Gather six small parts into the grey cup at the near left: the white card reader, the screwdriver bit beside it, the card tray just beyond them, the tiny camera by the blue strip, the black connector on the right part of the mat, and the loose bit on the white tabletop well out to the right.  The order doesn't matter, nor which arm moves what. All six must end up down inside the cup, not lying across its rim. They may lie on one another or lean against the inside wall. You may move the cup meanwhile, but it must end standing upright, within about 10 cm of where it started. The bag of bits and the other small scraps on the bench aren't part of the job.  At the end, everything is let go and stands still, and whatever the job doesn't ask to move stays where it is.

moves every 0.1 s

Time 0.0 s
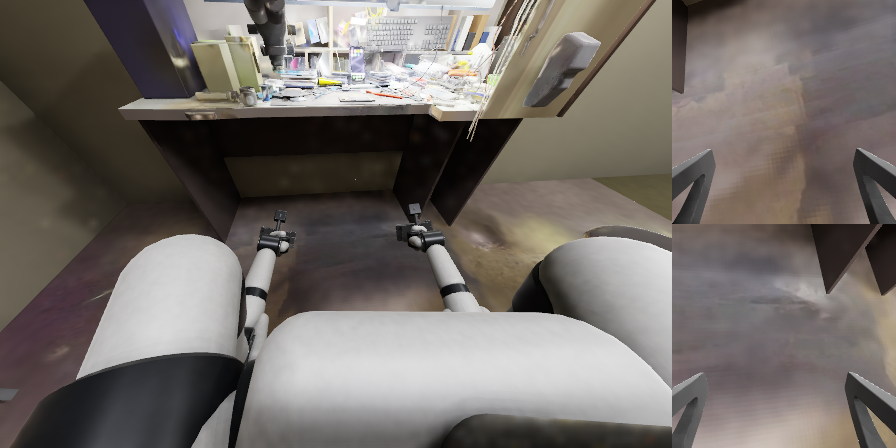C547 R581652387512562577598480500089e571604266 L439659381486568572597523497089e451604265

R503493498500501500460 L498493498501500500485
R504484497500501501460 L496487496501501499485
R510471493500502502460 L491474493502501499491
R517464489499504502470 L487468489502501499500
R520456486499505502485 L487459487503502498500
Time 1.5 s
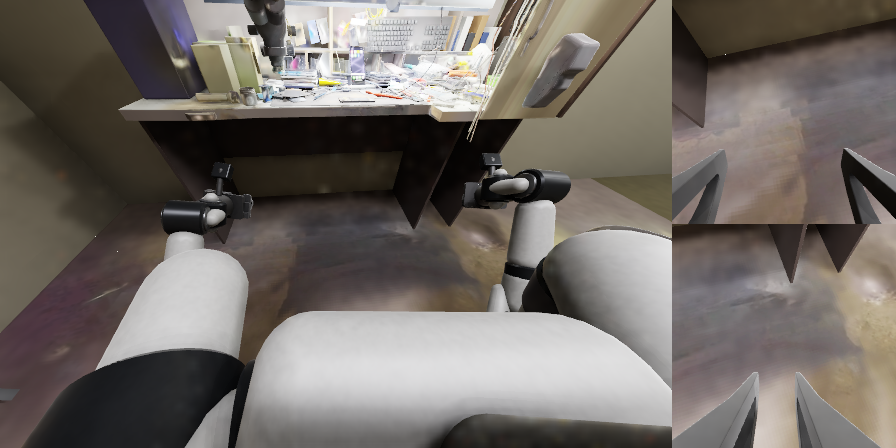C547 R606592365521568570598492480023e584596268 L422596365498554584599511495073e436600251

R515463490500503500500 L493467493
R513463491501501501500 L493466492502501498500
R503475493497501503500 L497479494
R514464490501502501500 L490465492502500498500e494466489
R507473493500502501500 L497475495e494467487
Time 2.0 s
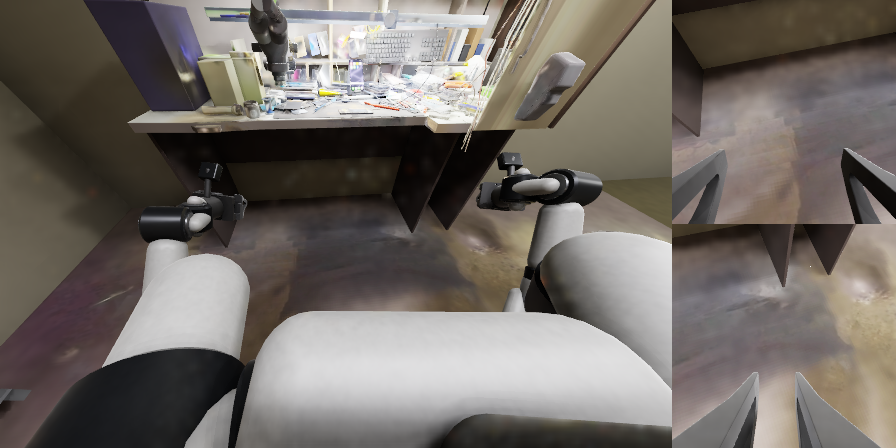C547 R616587360522568570597493476023e592593264 L424591360503551586599507492073e439598245

R504483495497503501500 L492484497
R506473493500501502500 L492476494501500499500
R505474494498502503500 L494480493
R513464490501502502500 L490463492503500499500
R503473494498502502500 L497475495
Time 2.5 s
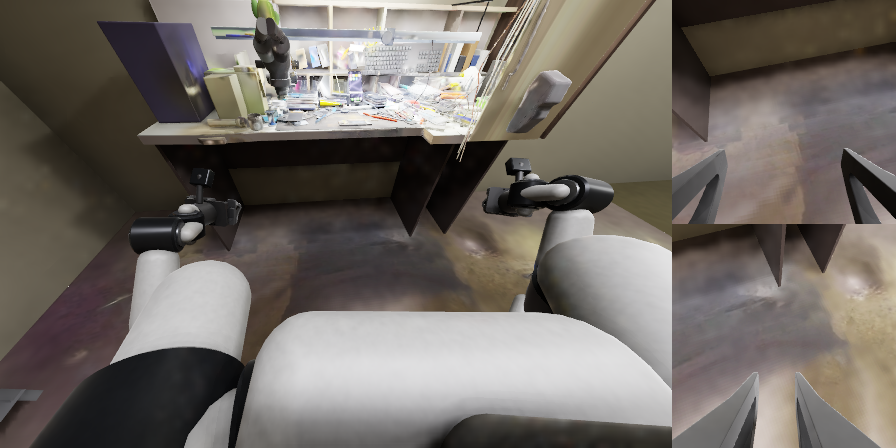C547 R618592361522569569596495474023e592595266 L420595361502549587600507493073e438600244

R514464489501502501500 L491465492502501498500e496466489
R507474493499502502500 L497476494e496467489
R505482495497504501500 L494485497
R506474493499502502500 L494477494501501499500
R504477493498502503500 L495479493
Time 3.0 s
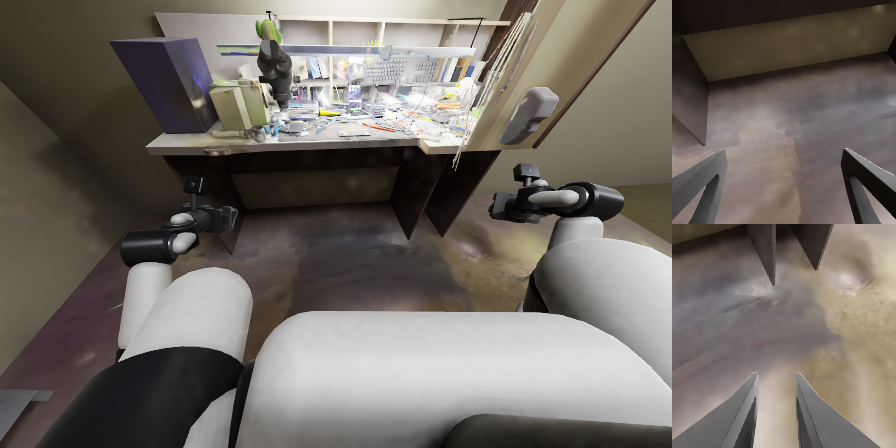C546 R623594355524570567595496470023e592596262 L416598357504546589600505493073e438600238

R514464490501502502500 L490462492503500499500
R506473494498503502500 L497475495
R514465490501502501500 L491467492502500498500
R505476493497503503500 L496479495e498467490
R511468490500502502500 L491467492502501498500e495465490
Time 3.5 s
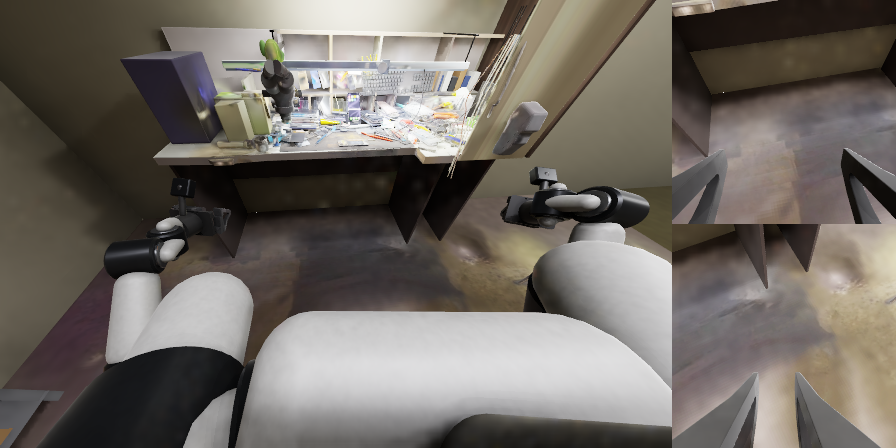C547 R629595350525570566594498466023e594597258 L414598352506542590600502493073e440601232

R504475494497503503500 L493479494
R507475493497504502500 L493476495501500500500
R507475493497503502500 L497479495501501498500
R504482495498502502500 L497483496
R501489497 L497491498
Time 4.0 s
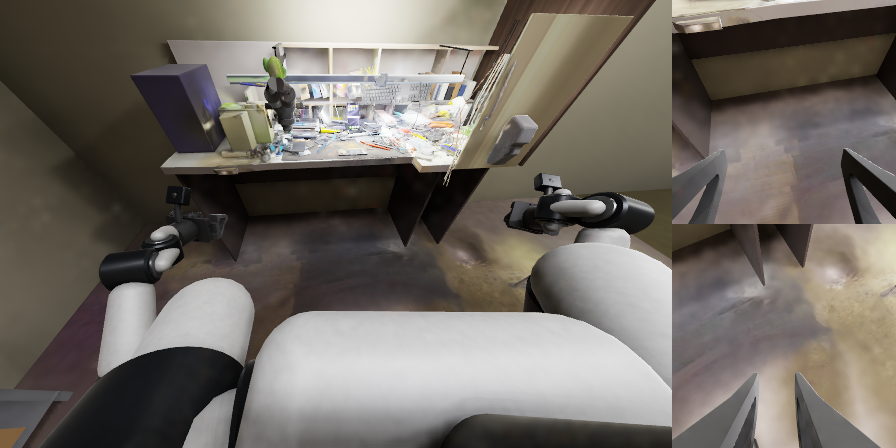C546 R631597352526572564593499464023e593597261 L410600354507540591600501492073e439600233

R500494499e500498500 L499497499e497496499
Re501505500 Le496503501
Re501506500 L501502500e497505501
Re501506501 Le497506502
Re501506501 Le497506502
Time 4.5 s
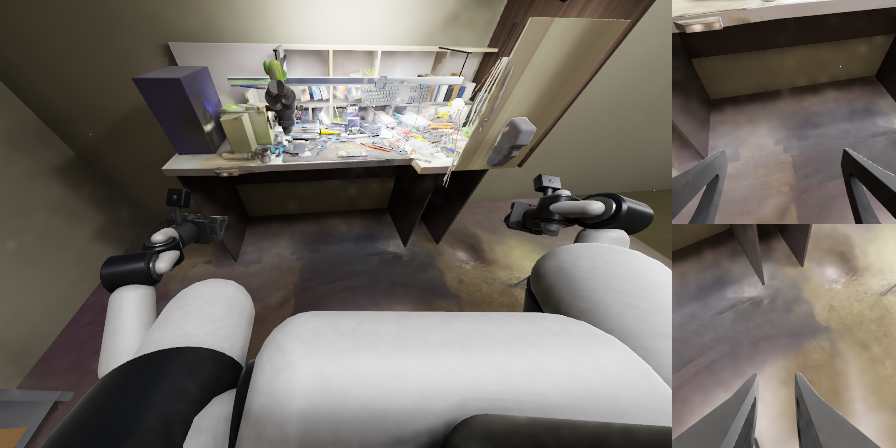C546 R633597350526573564593499463023e595596260 L412600352507540591600500492073e442599231

Re501506500 Le497506502
Re502506500 Le497506502
Re502506500 Le497506502
Re502506500 Le498506502
Re502506500 Le498506502
Re502506500 Le498506502
B505500501
B510500501
B515500501
B518501501
B519501501
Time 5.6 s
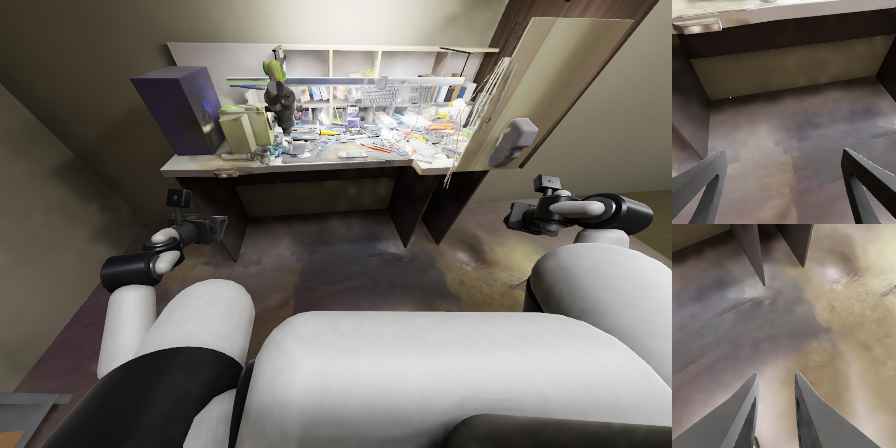C547 R631597347526573563593499463023e593596257 L410601351508540591600500491073e439599229

B519501501
B519501501
B519501501
B519501501
B519501501
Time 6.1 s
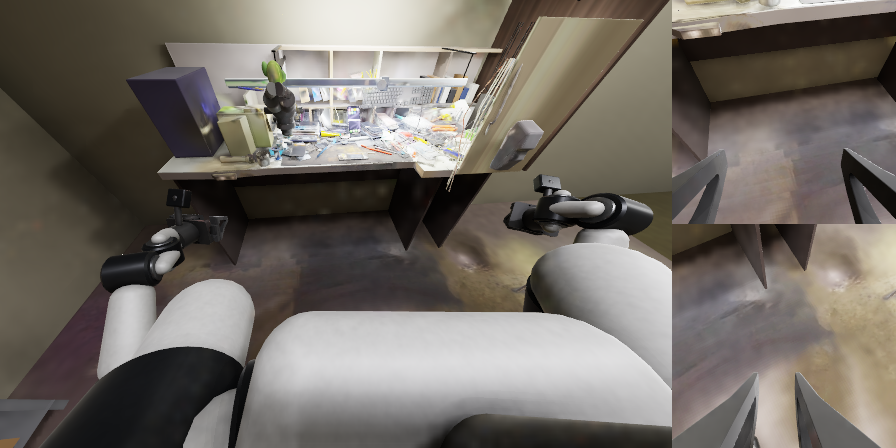C546 R631597348527573563592499461023e591596258 L410601355509540591599500490073e436599233

B519501501
B519501501
B519500501
B519500502
B519500501
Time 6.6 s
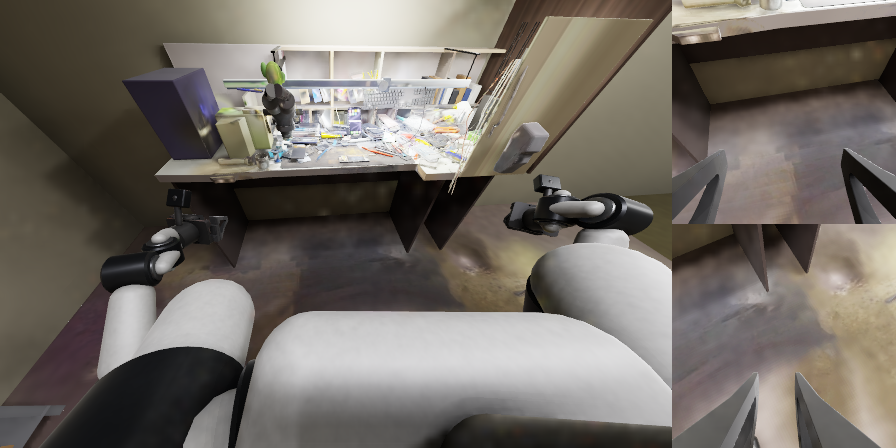C547 R628599349526573564593499463023e589598259 L406602352507540591600500492073e436600230

B519501501
B519501501
B519501501
B519501501
B519501501
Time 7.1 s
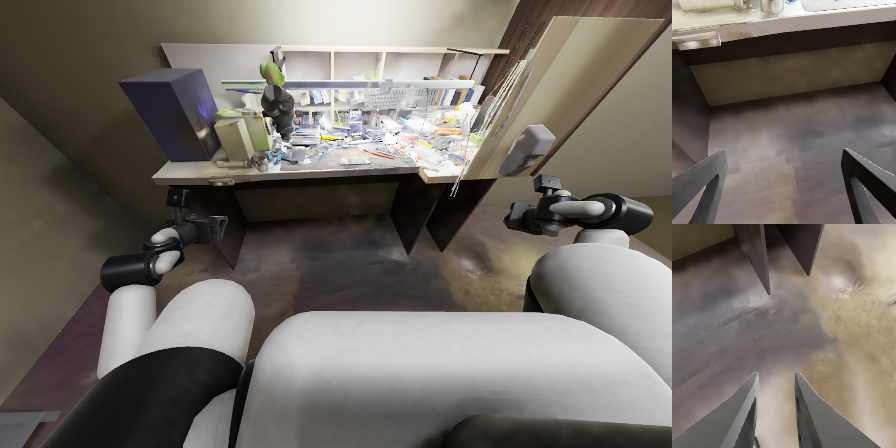C546 R631595349526573564593499463023e593594259 L410599352507540591600500492073e439597230

B519501501
B519501501
B519501501
B519501501
B519501501
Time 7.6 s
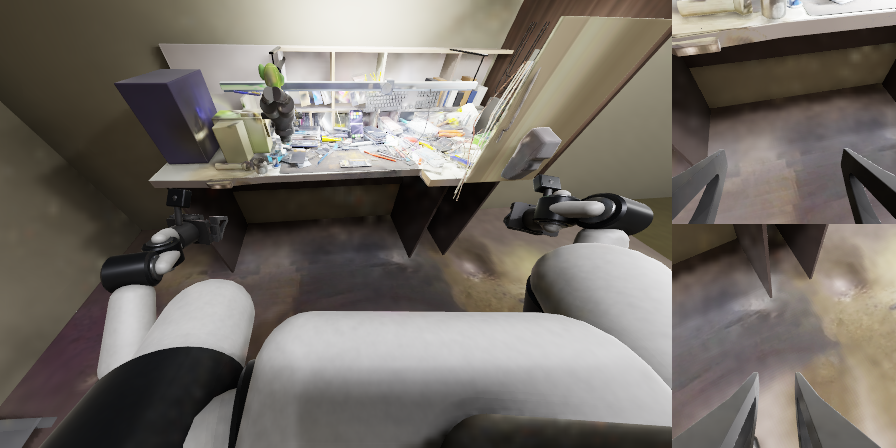C546 R631600352526573563593499463023e592599262 L410604356508540591600500491073e439602234

B519501502
B520501502
B520500501
B520500501
B519501501
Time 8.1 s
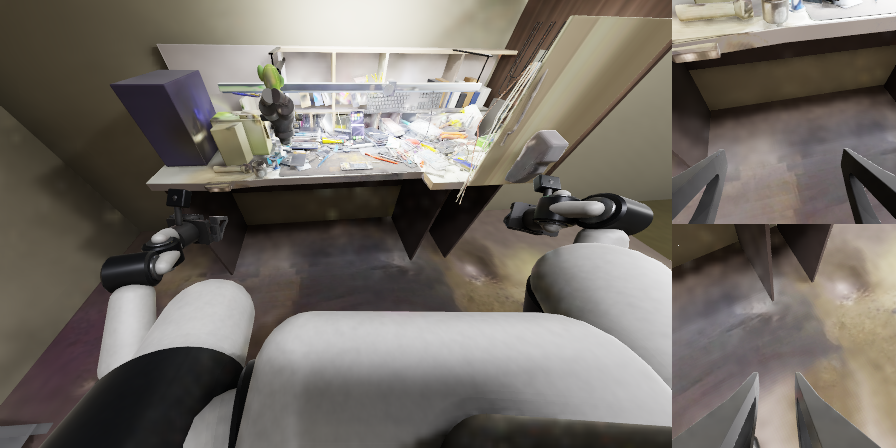C547 R626598346526573563593499463023e587597256 L405602350508540591600500491073e433600228

B519501501
B519501501
B519501501
B519501501
B519501501
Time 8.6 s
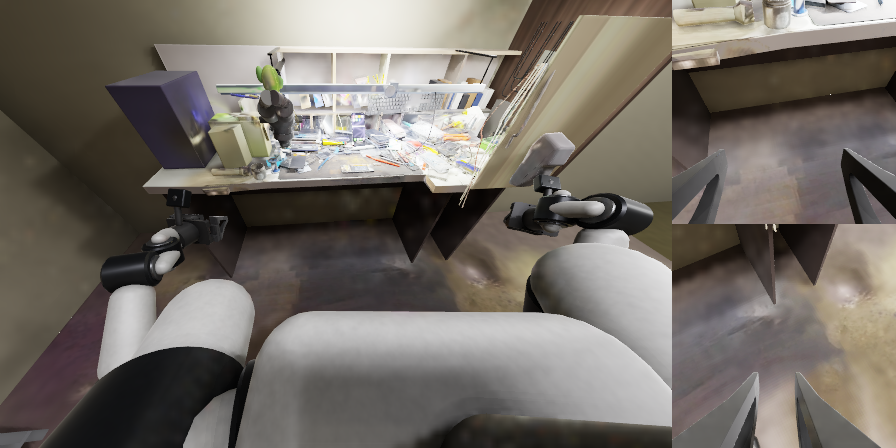C547 R629599346527573563593499462023e590598256 L408602351508540591600500491073e436601229

B519501501
B519500501
B519500501
B519501501
B519501502
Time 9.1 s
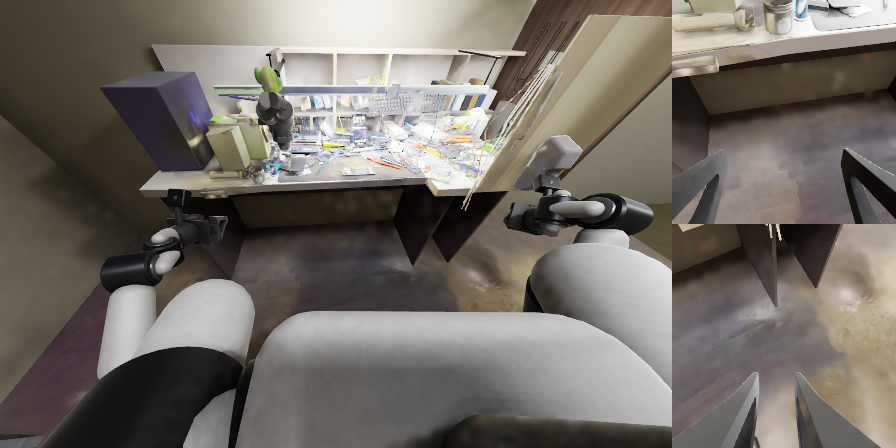C546 R631599350526573564593499463023e593598259 L409602352507540591600500492073e439600230

B519501502
B519501501
B519501501
B519501501
B519501501
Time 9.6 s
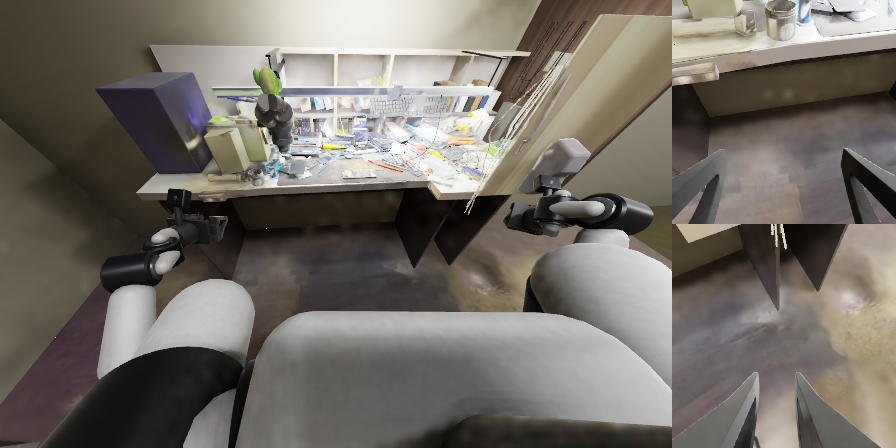C546 R629598349526573564593499463023e590597258 L407601351507540591600500492073e437600230

B519501501
B519501501
B519501501
B519501501
B519500501
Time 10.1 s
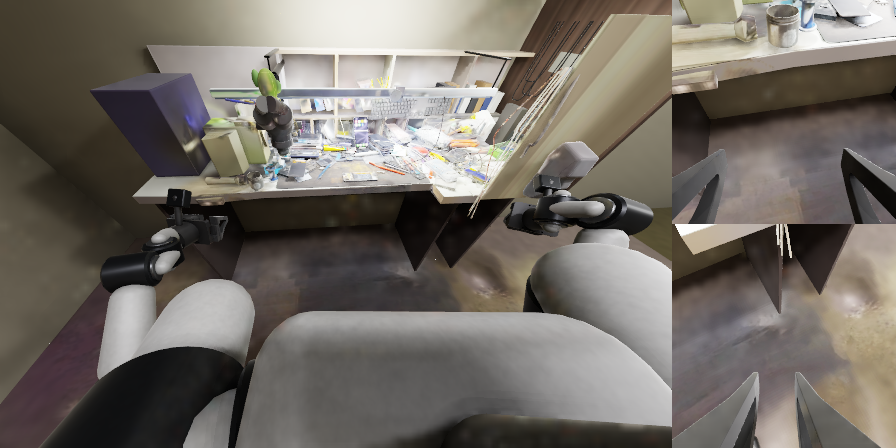C547 R634595348526573564593499463023e596594257 L413599349507540591600500492073e443597228

B519500501
B519501502
B519501502
B519501501
B520501501
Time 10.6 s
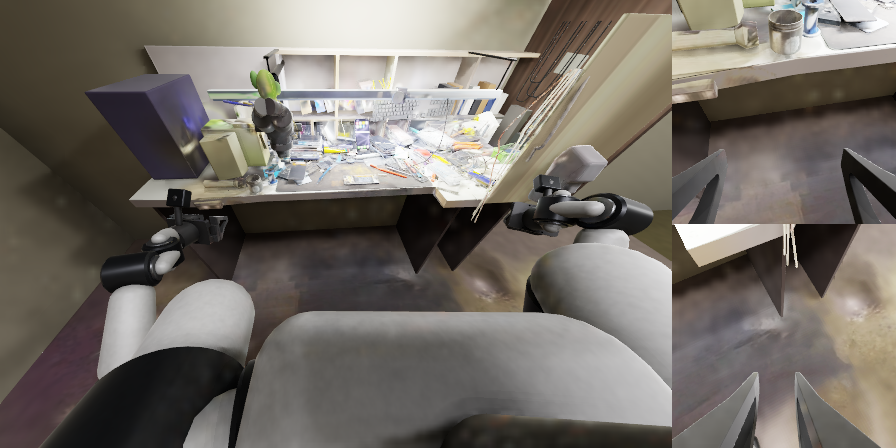C546 R634600348526573564593499464023e596599257 L412604350507540591600500492073e442602228

B520501501
B520501501
B519501501
B519501501
B519501501
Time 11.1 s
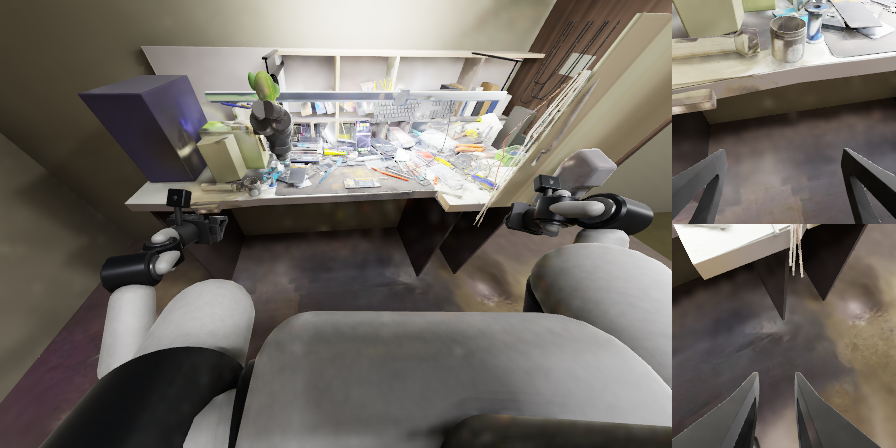C546 R630597349527573563592499461023e590596259 L409600355509540591600500490073e436598233

B519501501
B519500501
B519500501
B519501501
B519501501
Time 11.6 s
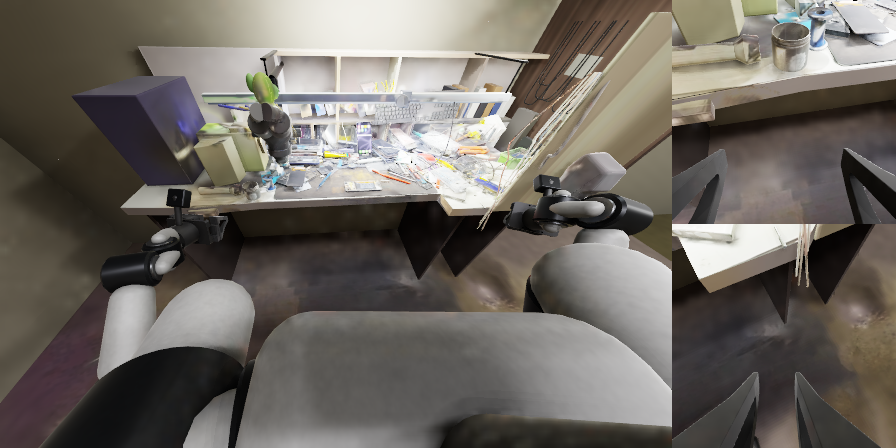C547 R629602350526573564593499463023e591601259 L408606352507540591600500492073e437604230

B519501501
B519501502
B519501502
B519501501
B519501501
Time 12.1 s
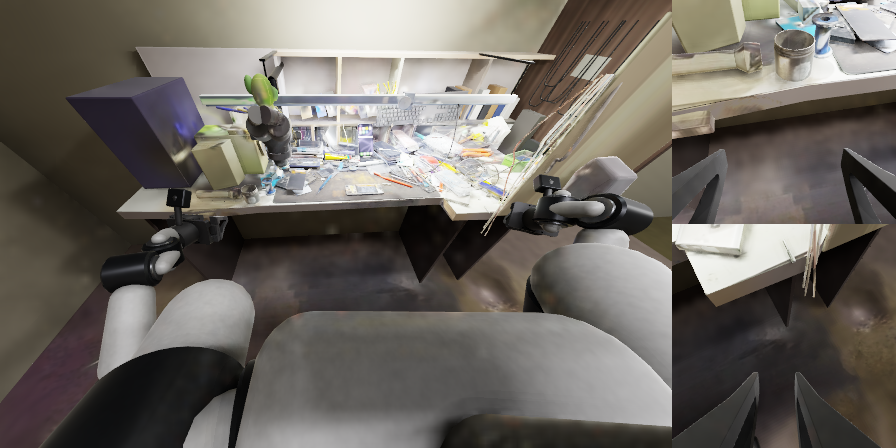C546 R628598347527573563592499462023e589597257 L407602352508540591600500491073e435600230

B519501501
B519501501
B519501501
B519501501
B519500501
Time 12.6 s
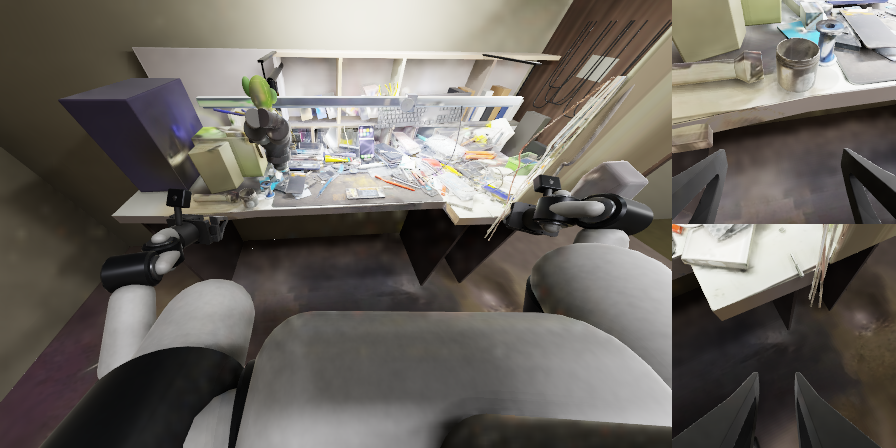C546 R628596342527573563592499461023e588594252 L407599350509540591599500489073e433597228

B519500501
B519500501
B520501502
B520501502
B520501501
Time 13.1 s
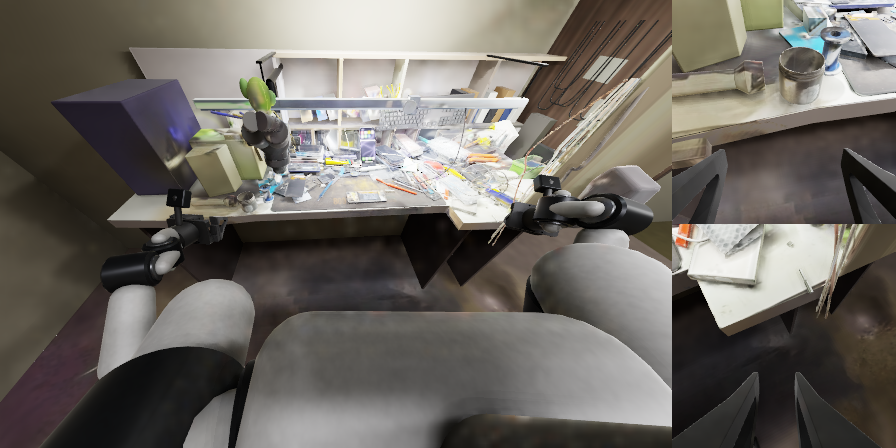C546 R630601352526573563593499463023e592600261 L409604355507540591600500492073e438603233

B519501501
B519501501
B519501501
B519501501
B519501501
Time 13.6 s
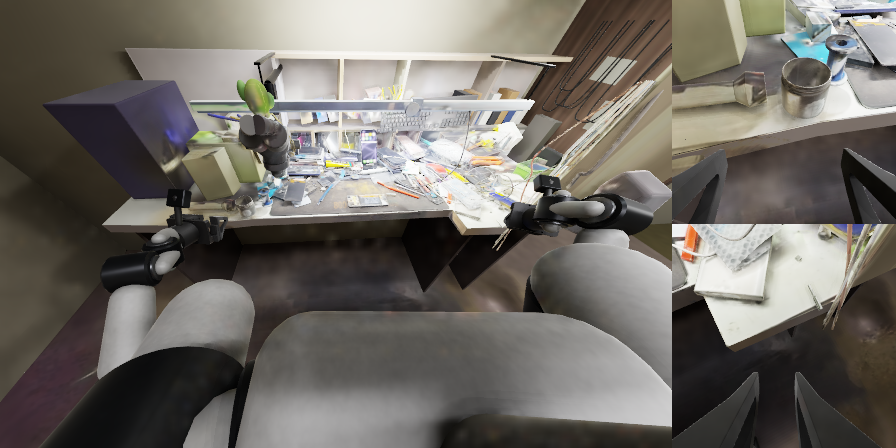C546 R631598350526573563593499462023e592597259 L409601354508540591600500491073e438600232

B519501501
B519501501
B519501501
B519501501
B519501502
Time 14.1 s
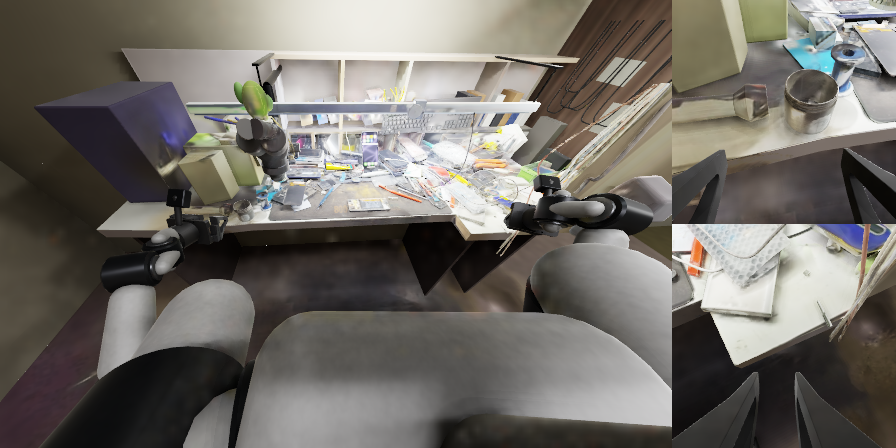C547 R627598347525573564593499464023e590597256 L406602347506540591600500493073e436600226

B519501502
B519501501
B519501501
B519501501
B519500501
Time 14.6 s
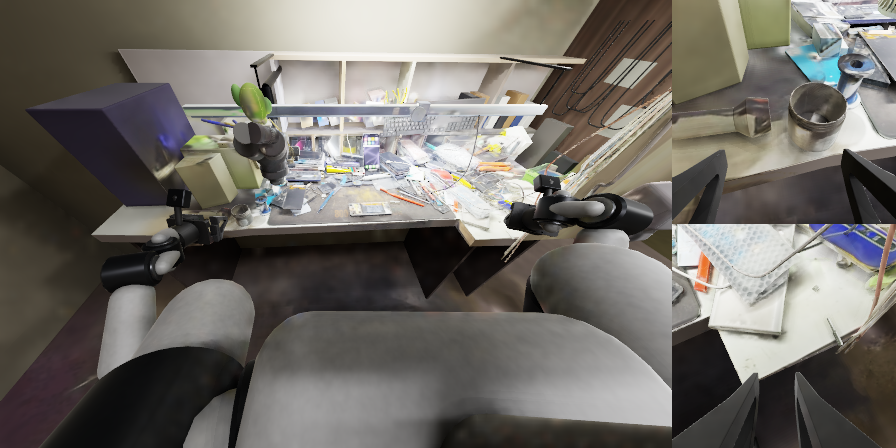C547 R634600349526573564593499463023e596599258 L413603350507540591600500492073e443602228

B519500501
B519500501
B514501501
B509501501
B505501501
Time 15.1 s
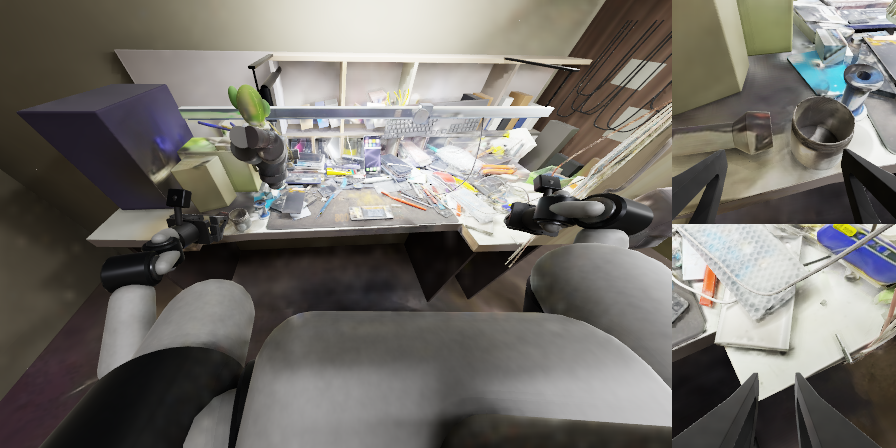C546 R631597348527573563592499462023e592596258 L410600354508540591600500491073e438599231

hold
hold
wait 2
R507504499502498499500 L503501499499498500500
R514509498504495499500 L507502499499496500500
R524518493505491498500 L513502500500495500500
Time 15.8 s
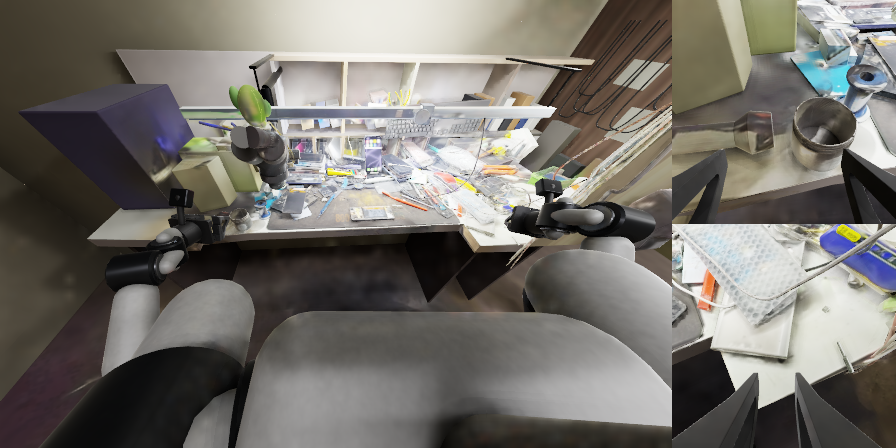C546 R634599349525570567594501465023e595595253 L411600354506541591600501493073e439599232

R527521491507489497500 L514504499500494500500
R519517491503492497500e513489466 L509504498500495500500
R519518492503492497500e507491474 L510505498499494500500
R522514496507490498500 L512506498499493500500e506502496
R523516492505492497500 L514505499500495499500e503500495
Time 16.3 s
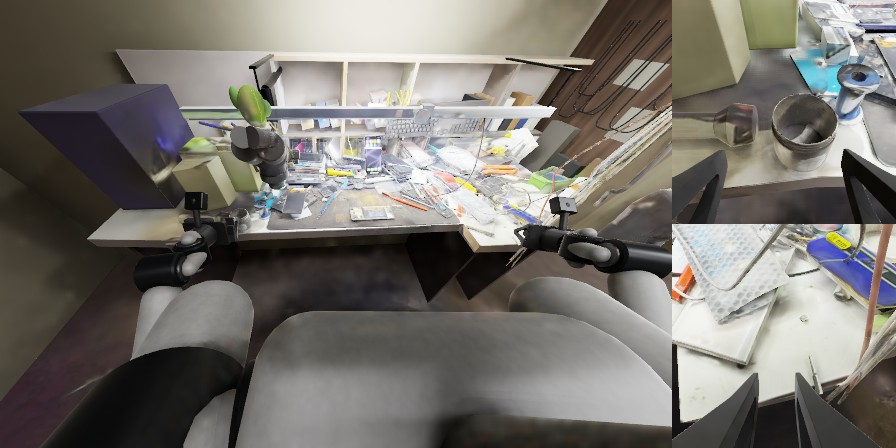C546 R646608346514560579598501482023e603589235 L417603353495541591600501505073e444602231

R517518494502494498500 L509508499500496500500
R513511501503494499500 L509509501500496500500
R512508503503495499500 L508508501500497500500
R506509502502495499500 L504505500500497500500
R503509504501497499500 L502505500
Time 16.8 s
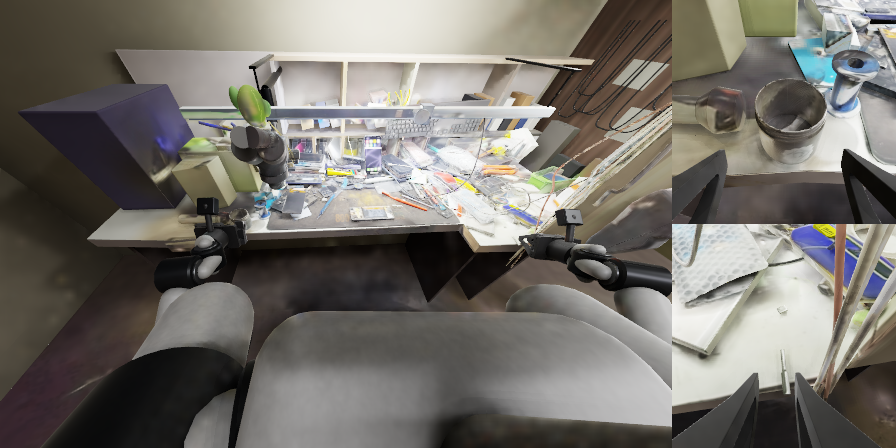C546 R653614346509555583599500489023e604587232 L421607354491542591600501509073e445603230

R502507505 L502504501e494496496
R500504507500498500500 L500504500e492495496
R502500508 L500506500
R501501508501498499500 L501507500
R500503508 L501506501
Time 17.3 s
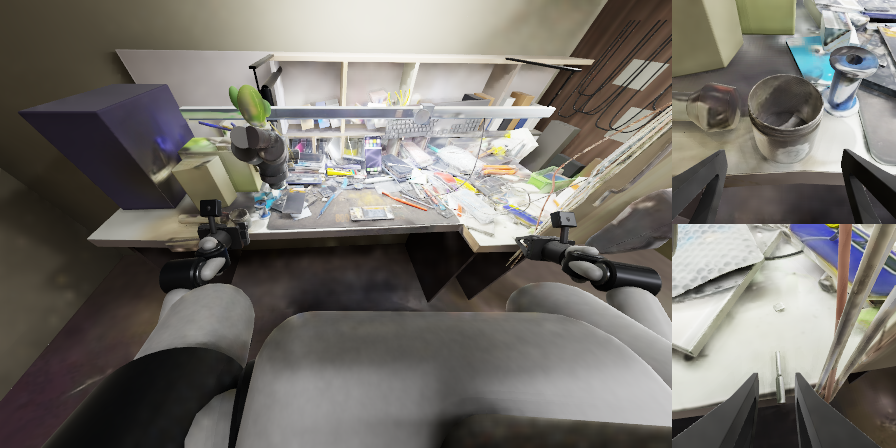C546 R654617348508555583600501490023e605587233 L422609354491541591600500510073e444602229

R500501505 L500503500
R500498504
R500496503
R499497502
R498498502
R498498502
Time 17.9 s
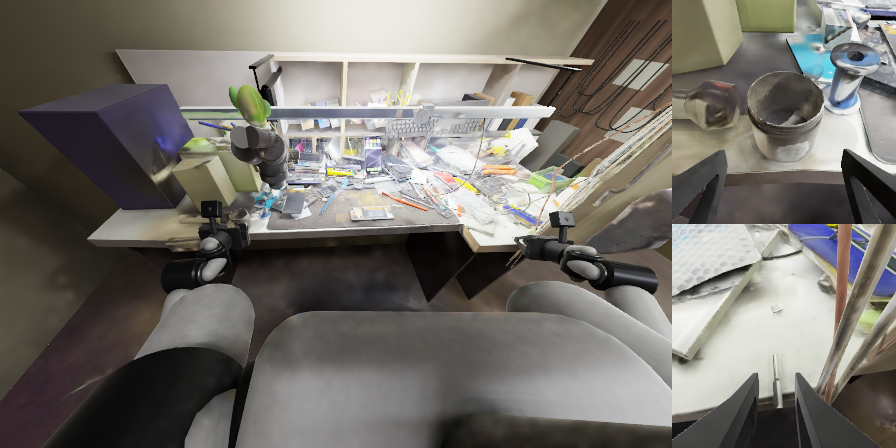C546 R654618348508555583600500491023e605587234 L422610354491541591599500510073e444602229

R499498501
R499498501
hold
hold
R500500501 L500500503
R500500501501499500500 L499501506
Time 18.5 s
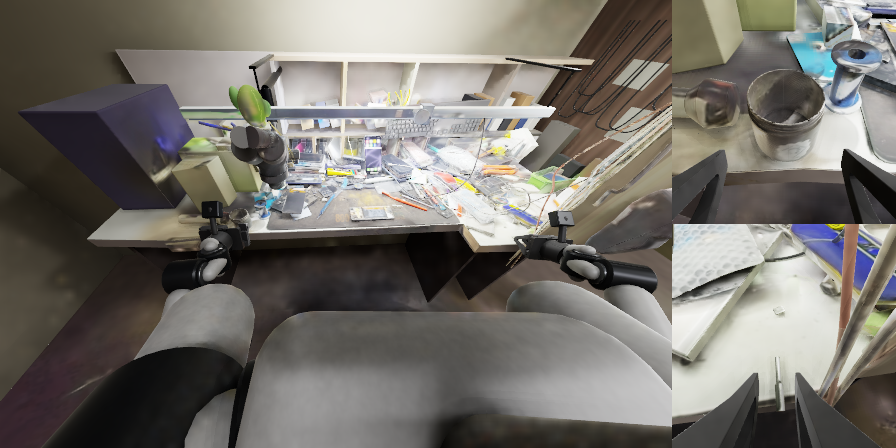C546 R653617349507554584600500492023e605586234 L422611354491542590599500510073e444602230

R500500501 L499501507
R501501500 L499498508
R500501501 L499498508
R500501502500499500500 L499500508
L499499506
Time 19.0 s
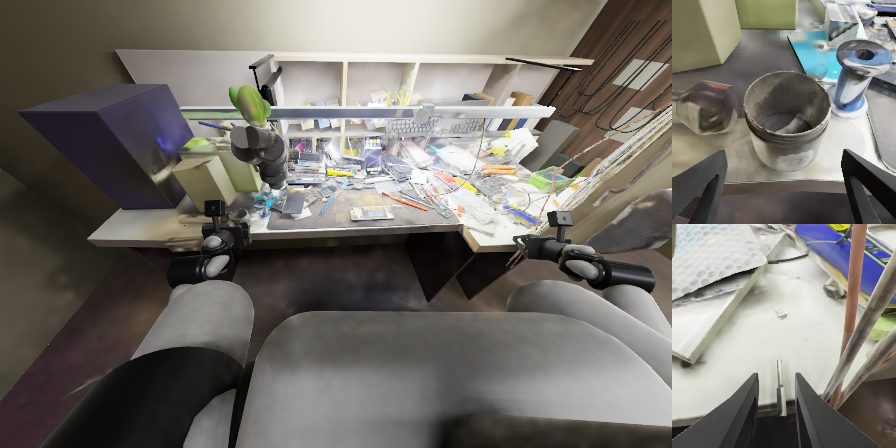C546 R653618350506554584600500493023e605586234 L421612357490542590599500510073e443602232

L500498507
R500500501 L499499508
R500500502500499500500 L499499509
L499498506
L499498506
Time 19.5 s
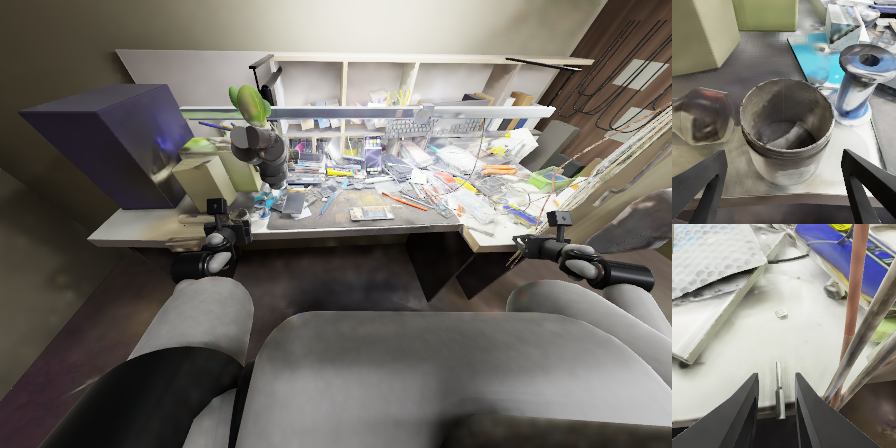C546 R654618350505554584600500494023e606586235 L421613360490542590599500510073e442602234

R500500502 L500499507
R500500502500499500500 L499499509
L499498507
R501499501 L499498506
L500499507
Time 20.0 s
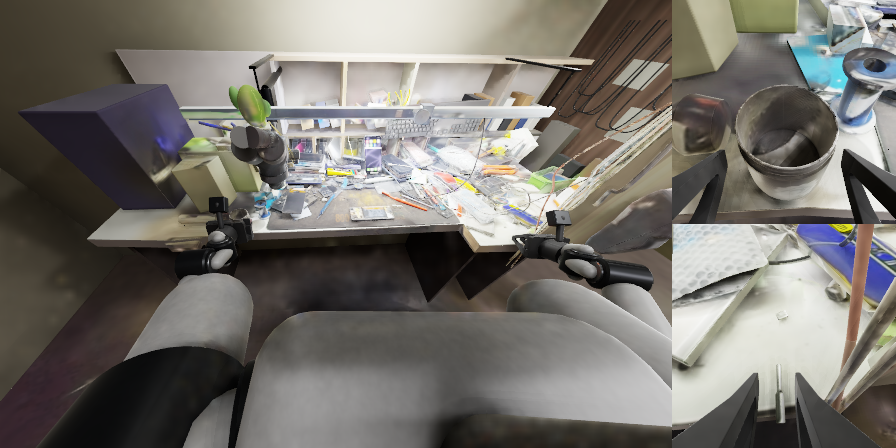C546 R654618351505554584600500494023e606586235 L421614363491542590599500510073e442602237

R500500502500499500500 L500500509
L499498507
R500500501 L499498506
R501501500 L499499507
R500502500 L500499508
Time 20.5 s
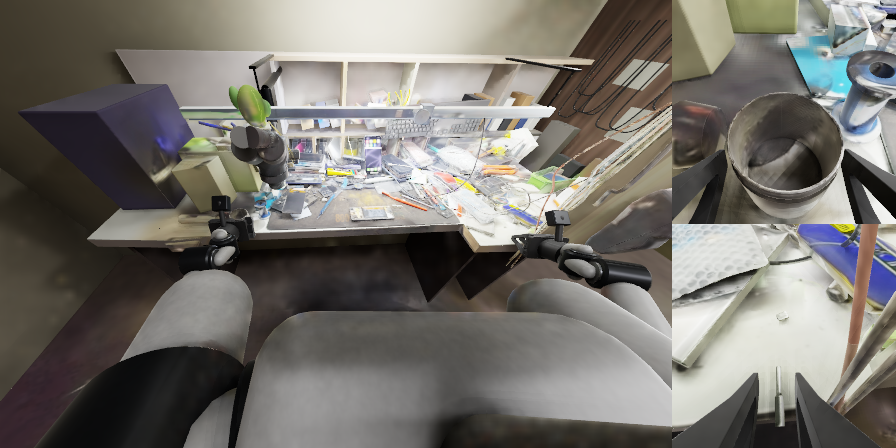C546 R654619351504554584600500495023e606586236 L421615366491542590599500510073e441602239

R500503500 L499497506
R500503500 L500496504
R501504500 L500498502
R501503500 L500498501
R500503500 L500498501
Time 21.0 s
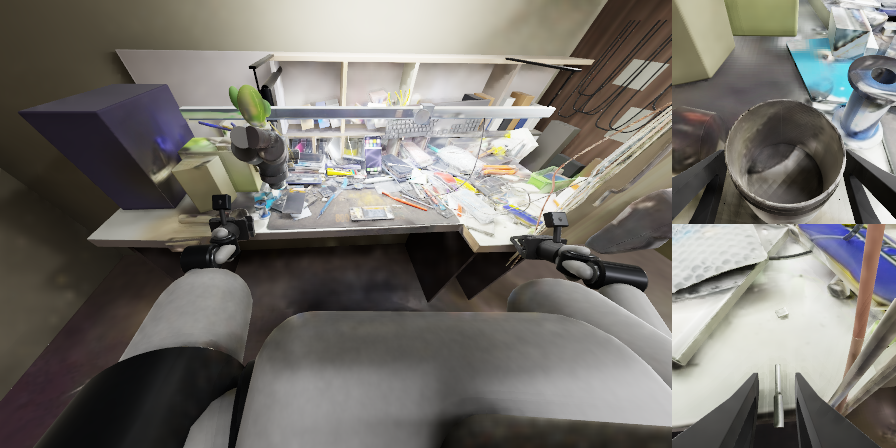C546 R654620351504554584600500495023e606586236 L421615367490541591599500510073e441602240

R500504499 L500498501e505502502
R500506499 L500498501e505502502
R499507499 L502498501
R500500500500500500500 L500500500
R500500500
